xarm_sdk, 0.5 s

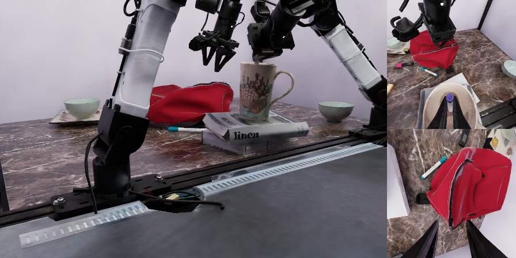R 343 -37 195, 31 16 -94, 92 19 34, 50. L 125 -28 228, 79 -23 -56, -28 -96 0, 11. Camera -552 563 269, 83 -49 -25, -51 -86 -1
right.set_servo_cartesian([343.1, -36.6, 194.5, 160.3, -5.1, 103.4])
right.set_gripper_position(451)
left.set_servo_cartesian([124.8, -28.3, 228.4, -179.5, -55.7, -16.9])
left.set_gripper_position(100)

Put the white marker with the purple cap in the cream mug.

right.set_gripper_position(456)
left.set_servo_cartesian([128.9, -30.2, 222.4, -180.6, -56.0, -15.5])
left.set_gripper_position(59)
